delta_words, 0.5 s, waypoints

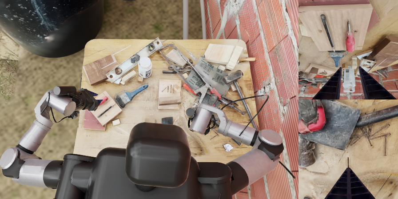R 278 1258 255, 22 97 14, 53 0 -85, 2. L -245 1172 378, 36 88 32, -67 0 75, 38. Camera 1302, 1 95 30, 100 -1 0

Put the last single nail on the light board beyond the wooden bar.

R left 21 up 33 away 41 ccw 15 close 2 L right 0 open 1
